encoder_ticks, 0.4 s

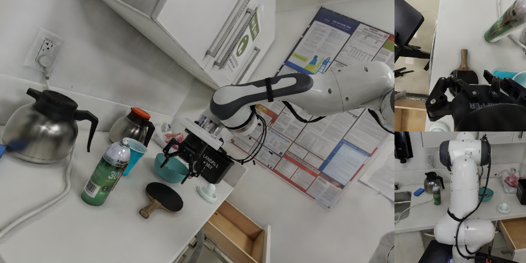R joints 18 18 -3 -118 20 130 54, 536 194 121, -13 23 -97, 81 58 3, 81. Camera 70 663 387, 70 -69 -15, -54 -66 53
2250,2254,2015,701,2277,3531,2663,81

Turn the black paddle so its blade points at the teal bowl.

2249,2232,2008,705,2262,3492,2687,87
